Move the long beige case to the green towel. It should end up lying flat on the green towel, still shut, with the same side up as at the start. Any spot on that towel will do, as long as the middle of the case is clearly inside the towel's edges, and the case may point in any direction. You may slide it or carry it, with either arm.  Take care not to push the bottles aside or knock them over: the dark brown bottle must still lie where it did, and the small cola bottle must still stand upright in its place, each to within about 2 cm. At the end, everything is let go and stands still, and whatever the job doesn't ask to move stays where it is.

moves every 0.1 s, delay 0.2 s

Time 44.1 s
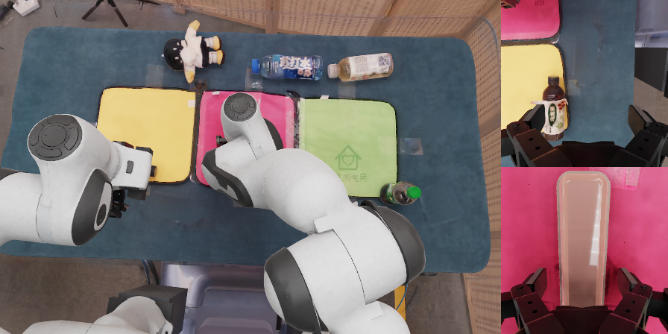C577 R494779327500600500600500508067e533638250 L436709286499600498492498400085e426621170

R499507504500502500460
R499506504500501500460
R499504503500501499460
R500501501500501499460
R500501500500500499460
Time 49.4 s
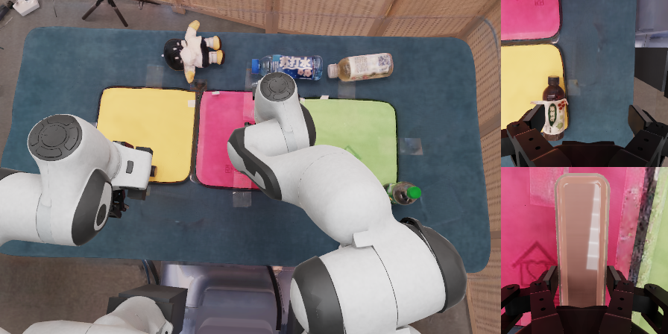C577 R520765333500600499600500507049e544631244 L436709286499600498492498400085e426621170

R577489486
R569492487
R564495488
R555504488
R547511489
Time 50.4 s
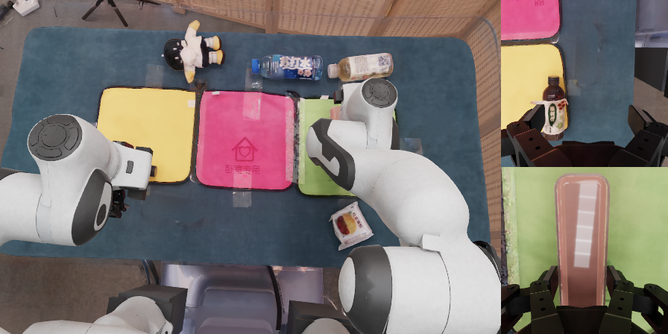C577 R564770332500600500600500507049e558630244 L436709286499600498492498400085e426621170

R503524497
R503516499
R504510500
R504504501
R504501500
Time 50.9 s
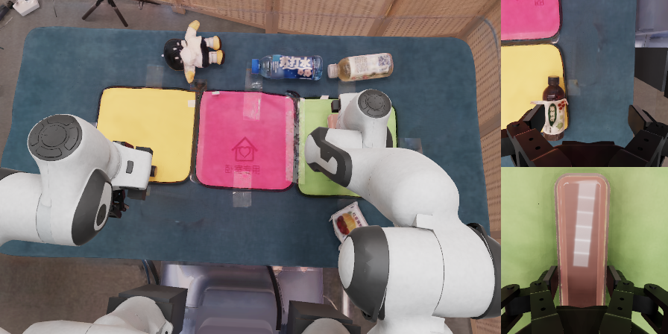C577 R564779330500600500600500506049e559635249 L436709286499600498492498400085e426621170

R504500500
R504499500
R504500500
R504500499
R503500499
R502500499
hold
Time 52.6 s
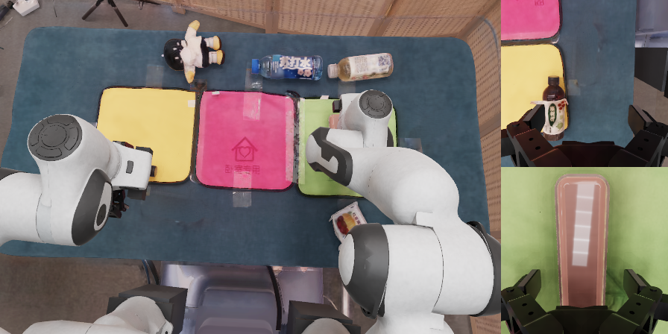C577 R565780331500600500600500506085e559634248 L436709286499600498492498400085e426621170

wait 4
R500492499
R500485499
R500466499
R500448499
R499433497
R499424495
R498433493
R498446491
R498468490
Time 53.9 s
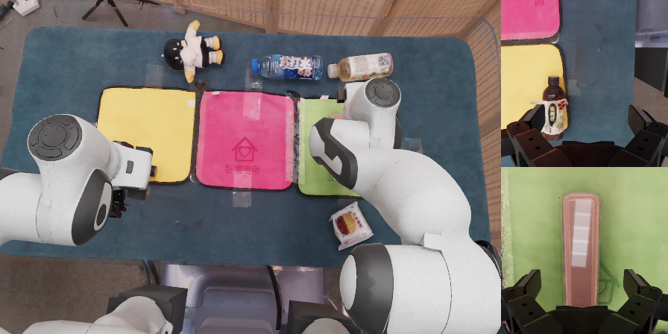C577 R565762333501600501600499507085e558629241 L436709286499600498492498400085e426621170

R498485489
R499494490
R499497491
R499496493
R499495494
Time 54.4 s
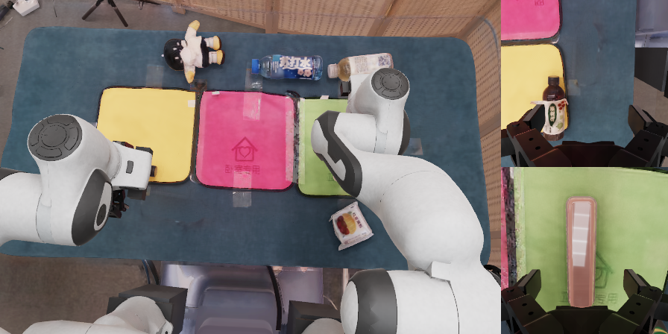C577 R565755332501600501600499507085e557624235 L436709286499600498492498400085e426621170

R499495495
R499495496
R499495497
R499496498
R499498499
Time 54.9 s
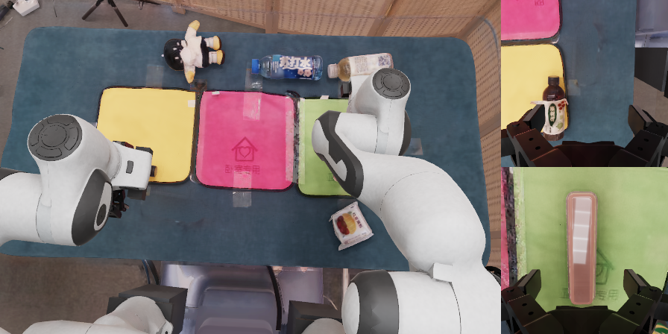C577 R565754331500600500600500506085e557624235 L436709286499600498492498400085e426621170

hold
hold
hold
hold
hold
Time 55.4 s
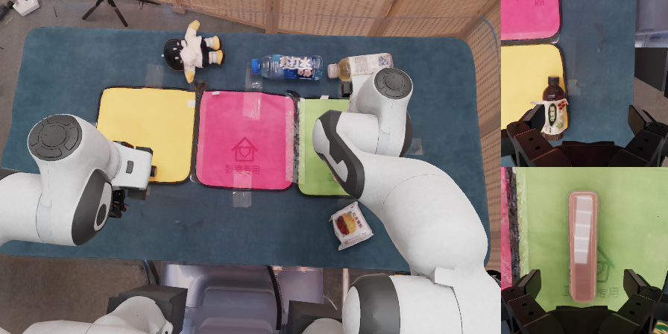C577 R565753330500600500600500506085e557624234 L436709286499600498492498400085e426621170

hold
hold
hold
hold
hold
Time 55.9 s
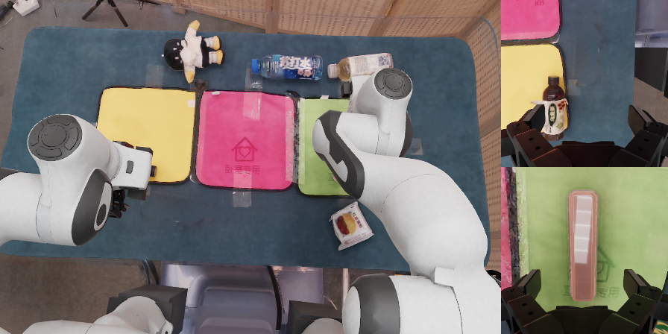C577 R565753330500600500600500506085e557624234 L436709286499600498492498400085e426621170

hold
hold
hold
hold
hold
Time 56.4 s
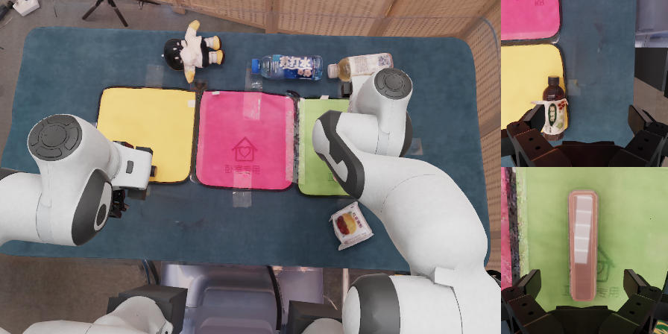C577 R565753330500600500600500506085e557624234 L436709286499600498492498400085e426621170

hold
hold
hold
hold
hold
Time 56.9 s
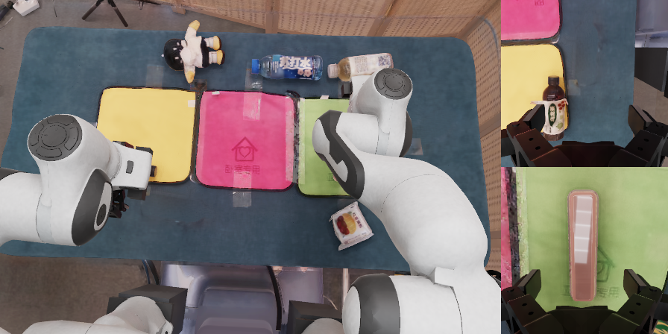C577 R565753330500600500600500506085e557624234 L436709286499600498492498400085e426621170

done
